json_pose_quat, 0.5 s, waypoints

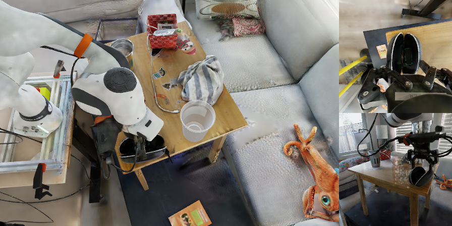R 461 -251 66, 2 -8 -100, -14 99 -9, 88. Camera 539 -530 838, 3 45 -89, 100 -8 0
{"arm": {"position": [0.461, -0.251, 0.066], "rotation": [0.008, -0.070, 0.997, -0.043], "gripper": 0.088}}

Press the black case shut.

{"arm": {"position": [0.462, -0.255, 0.087], "rotation": [0.002, -0.068, 0.998, -0.015], "gripper": 0.026}}
